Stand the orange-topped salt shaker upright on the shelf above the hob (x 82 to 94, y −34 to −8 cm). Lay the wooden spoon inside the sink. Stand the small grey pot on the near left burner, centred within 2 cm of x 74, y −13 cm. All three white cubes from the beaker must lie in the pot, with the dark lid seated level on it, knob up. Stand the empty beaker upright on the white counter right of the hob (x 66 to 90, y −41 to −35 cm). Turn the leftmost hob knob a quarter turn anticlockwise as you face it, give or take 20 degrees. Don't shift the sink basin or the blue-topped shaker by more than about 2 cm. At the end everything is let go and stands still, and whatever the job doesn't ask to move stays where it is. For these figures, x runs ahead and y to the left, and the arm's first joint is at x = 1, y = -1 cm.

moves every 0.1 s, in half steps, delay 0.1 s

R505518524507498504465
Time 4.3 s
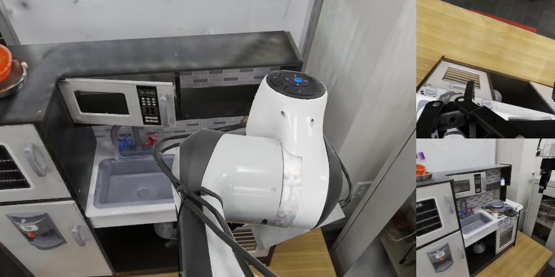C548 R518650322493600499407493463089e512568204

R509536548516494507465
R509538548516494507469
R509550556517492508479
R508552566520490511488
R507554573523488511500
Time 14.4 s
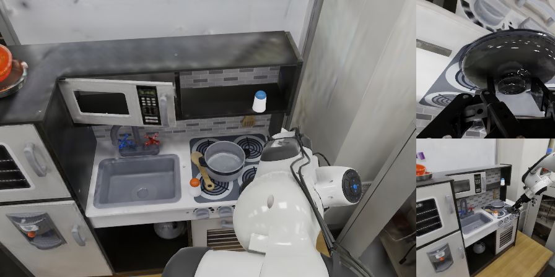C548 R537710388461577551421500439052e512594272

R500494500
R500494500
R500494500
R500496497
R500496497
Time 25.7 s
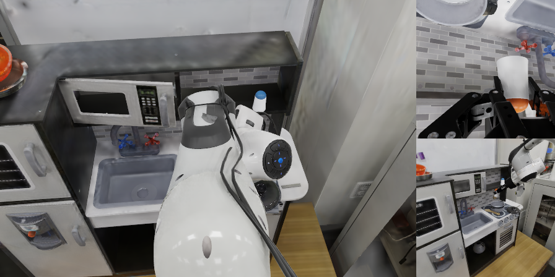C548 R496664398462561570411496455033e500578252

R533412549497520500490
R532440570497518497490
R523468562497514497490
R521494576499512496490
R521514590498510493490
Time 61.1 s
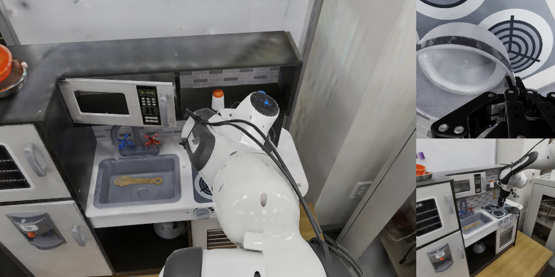C548 R502702398469593521445500416005e512597274

R468486416496496499495
R479488432
R487498445
R492504459
R494510466
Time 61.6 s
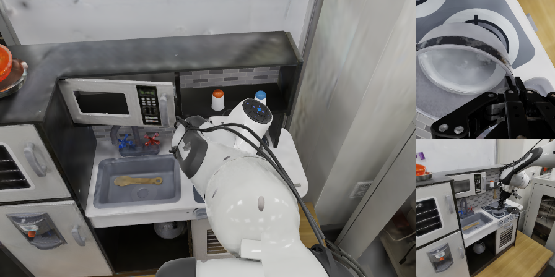C548 R497702388468593518447498415005e511592269

R495506473
R497504477
R498504482
R498506484
R497508486
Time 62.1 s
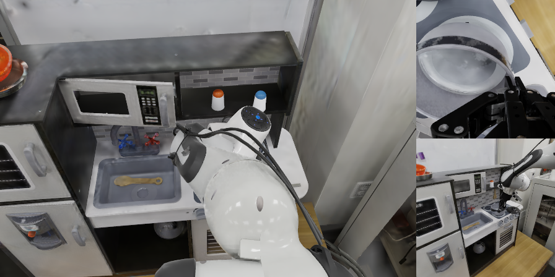C548 R496705386468593518447498415006e510591269

R497508489
R497504489
R497502489
R497502489
R497502489
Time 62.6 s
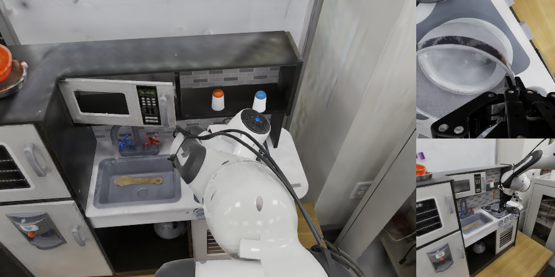C548 R496706386469593518447499415005e510591269

R497502489
R497502489
R498502487500498500531
R498500487500498500531
R500500492499500499528
R504494499501500499519
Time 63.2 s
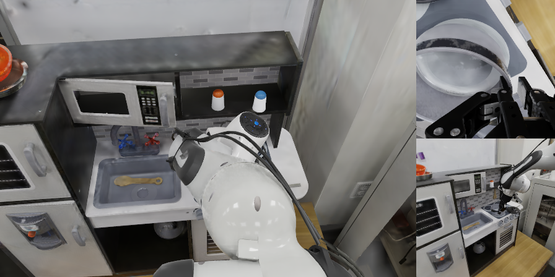C548 R495707384468593518448498415027e510591269

R506490503501500499509
R506490503
R503494503
hold
hold
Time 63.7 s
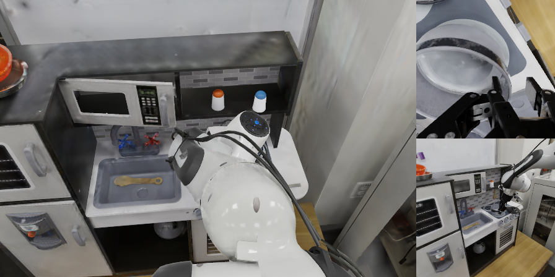C548 R496706385469593519447500415036e510590268

R499504499
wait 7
R501464501
R504428501
R503392514506502511500
R502368524513504521500
R499374538520506534500
R496388547526506542500
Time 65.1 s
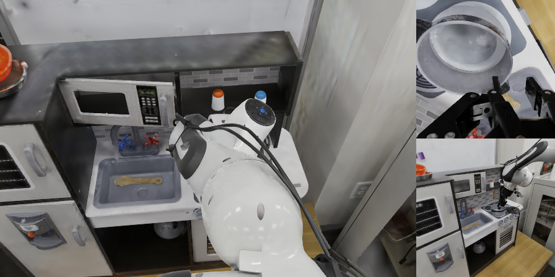C548 R496693387465591524446501416036e510587264

R494404552528504546500
R491412558529504548500
R488408561530504549520
R485402564532504548520
R487396565533504549516
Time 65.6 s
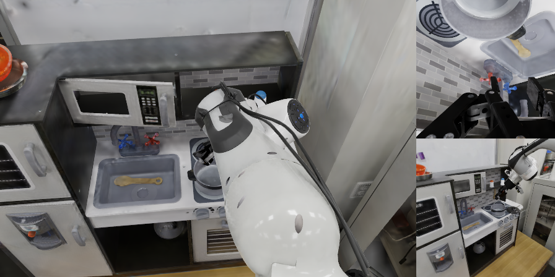C548 R494673397443570543441501419049e516584260

R487394568533504549507
R487390568533504549500
R488388569536504549500
R490386571536504549500
R493386571536504549500
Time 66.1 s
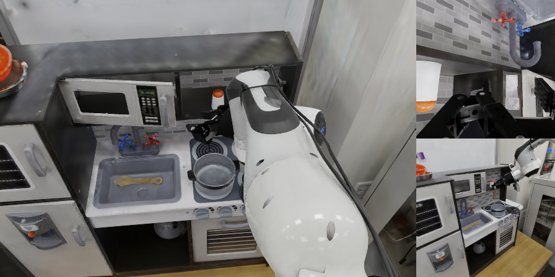C548 R491656405430545556438501422056e519585260

R499418555526502536500
R505450541516500524500
R507474527510500515500
R507482521507500510500
R506484517506498508500
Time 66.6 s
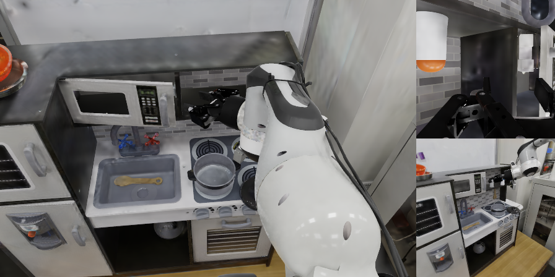C548 R489645411426527561436499423056e523587262

R507486515507498507500
R509488514506498506500
R507494510
R503498506
hold
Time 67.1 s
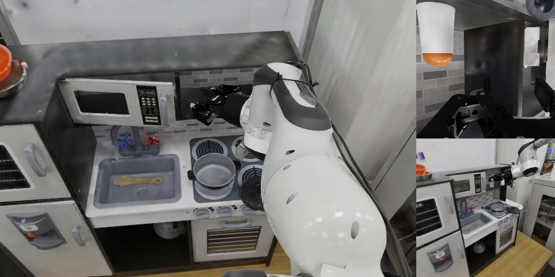C548 R491643413424523561437500422056e524588263

R496500499
R497500497
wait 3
R493500502
R486500509
R479500513499498499500
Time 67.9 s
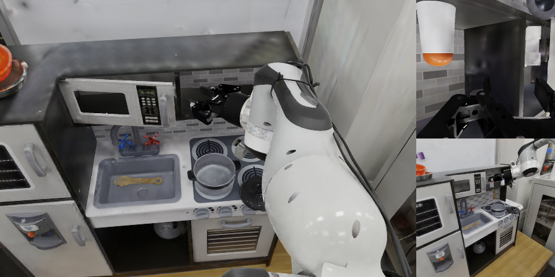C548 R490643414424522561437500422056e524589264

R473500519
R472502523499496499500
R472506526
R475508526
R473510524496496499500
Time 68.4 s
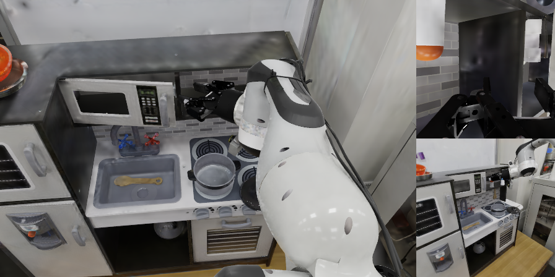C548 R485642416422520560439501421056e523590265

R473510502494498497500
R471510481494500497500
R472508448494504497500
R475510420494508497500
R483508425494508494500
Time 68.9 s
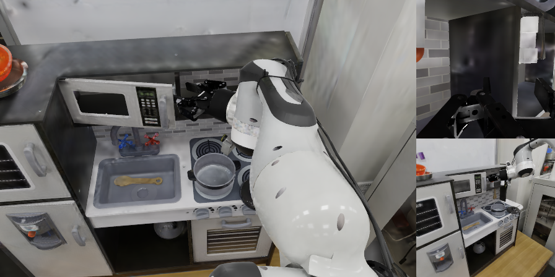C548 R481642415421519558440500420056e522590265

R489508408494510492500
R491506397494514492500
R491508394494516492500
R483510383494516492500
R479512379494516492500
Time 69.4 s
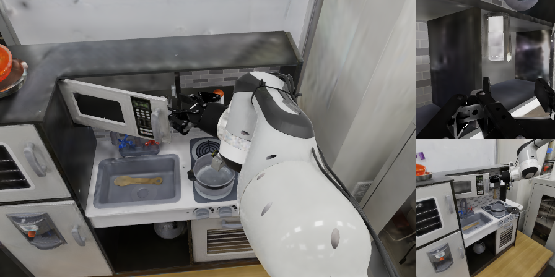C548 R477642403424518562437499423056e518582256

R479512384494516492500
R476512384494516492500
R470512384494514492500
R472510391496514490500
R463510394496510490500
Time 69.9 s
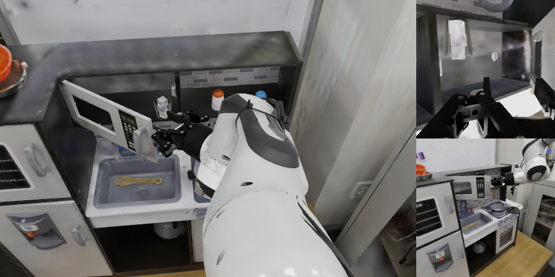C548 R470642388428518567432498427056e511573242

R458510397496508490500
R456510404496506490500
R449508409496506490500
R444508412494506492500
R447508417496506493500
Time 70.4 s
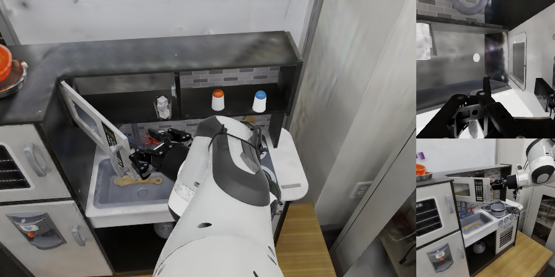C548 R460642374429519568430498428056e503569230

R441508420497506492500
R442508427497506492500
R444508434497504492500
R464506448497504492500
R471506458498504493500
